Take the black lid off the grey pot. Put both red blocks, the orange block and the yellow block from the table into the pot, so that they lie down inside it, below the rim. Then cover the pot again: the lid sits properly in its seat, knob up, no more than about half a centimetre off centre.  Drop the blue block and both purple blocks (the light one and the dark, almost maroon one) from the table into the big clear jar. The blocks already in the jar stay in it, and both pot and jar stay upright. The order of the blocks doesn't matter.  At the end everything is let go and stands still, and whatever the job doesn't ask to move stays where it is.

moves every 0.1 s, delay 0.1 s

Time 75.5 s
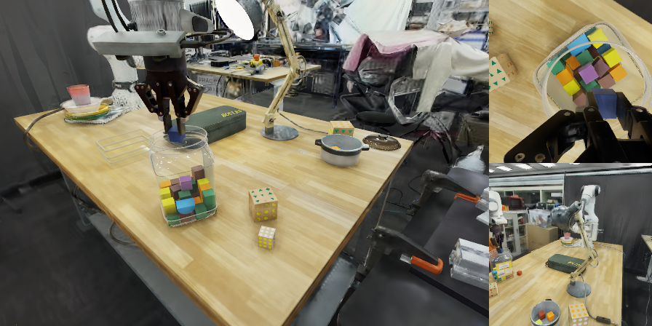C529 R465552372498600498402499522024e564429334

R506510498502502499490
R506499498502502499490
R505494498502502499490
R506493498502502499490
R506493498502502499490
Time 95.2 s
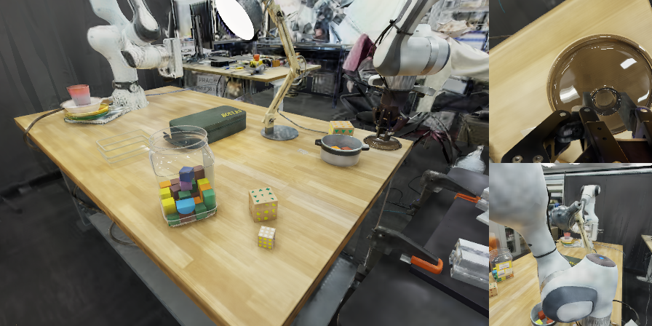C529 R624592459499600500532500405031e623439381

R498444493
R489424483
R479411469
R461423445
R447440427
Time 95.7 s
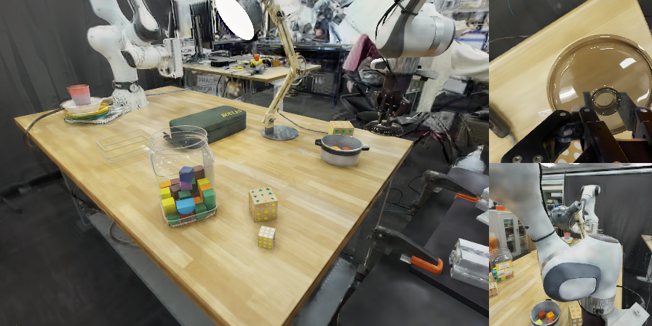C529 R621574460500600502532502405031e621430373

R431461419
R421474419497501500490
R417480435
R417483450
R430489465
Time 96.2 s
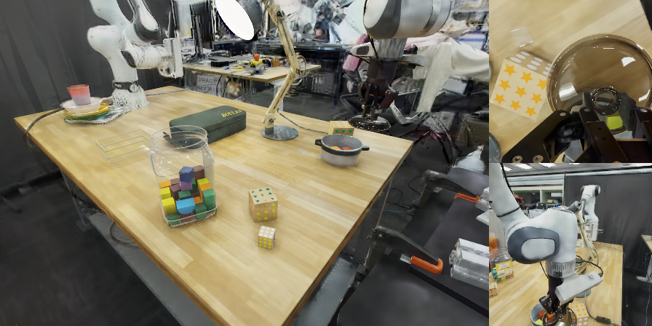C529 R592566439499600499533500406031e613419360

R442496474
R466506481
R484514487
R496513490
R501508492
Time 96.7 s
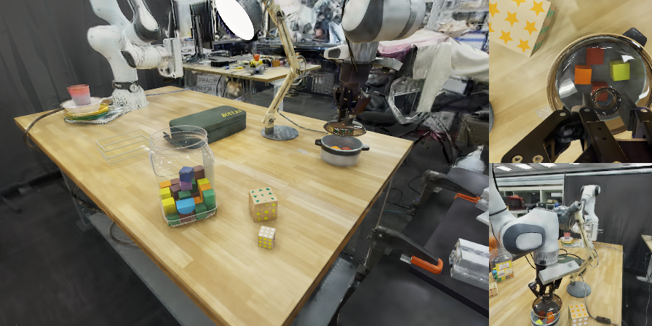C529 R577569434499600500533500406031e607419359

R502501494
R502496495
R501493495
R501493495
R501493495
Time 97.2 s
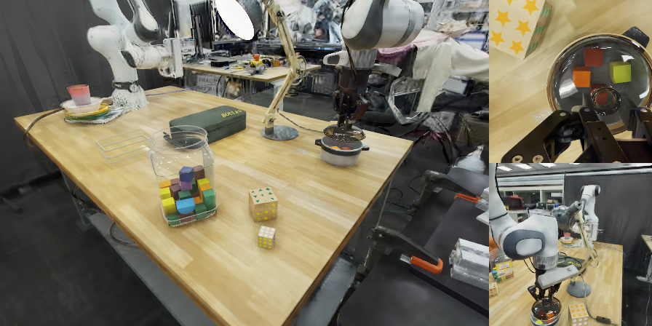C529 R577571433499600500532500405031e607420361

R501494495
R501495495
R501497495
R501499497
R501500498
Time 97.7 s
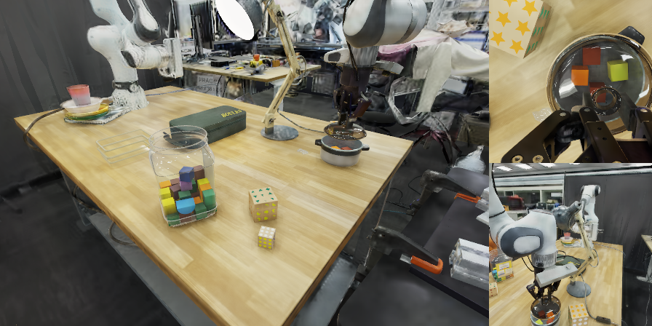C529 R577569432499600500532501405031e607419359

hold
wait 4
R497506500
R495511500
R495516500
R495519500
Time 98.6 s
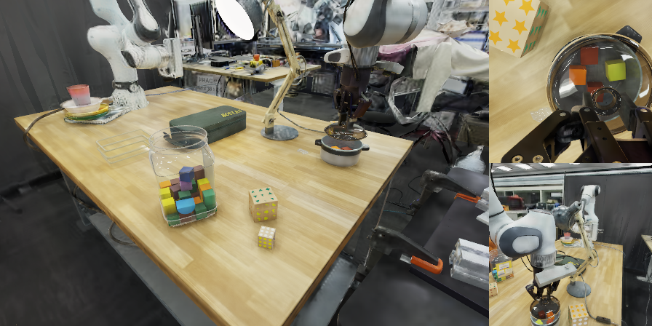C529 R577570431500600500532500405031e607420359

R496520503
R496519505
R496518507
R496517509
R496513509
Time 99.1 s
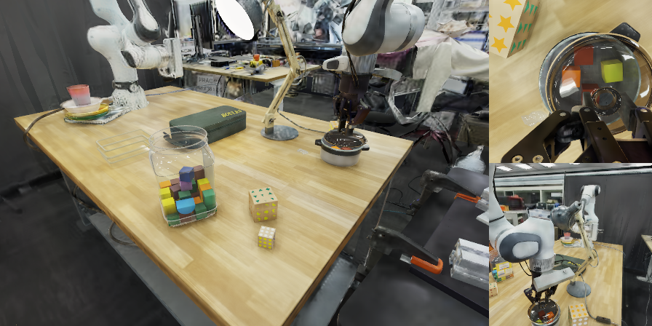C529 R577575429501600498532498405031e606421361

R496510510
R496508509
R496507509
R496507509
R496507509
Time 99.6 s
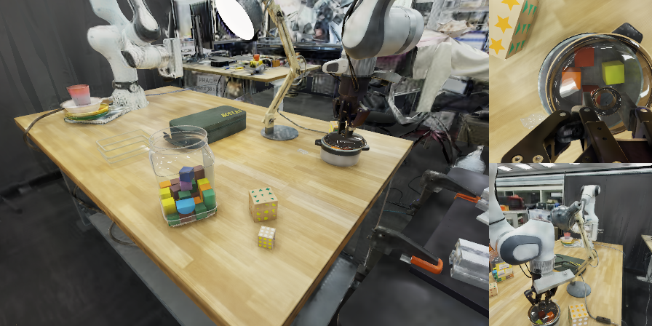C529 R576576430500600499532499405031e606422363

R496506507
R497505505
R498503503
R499502501
hold
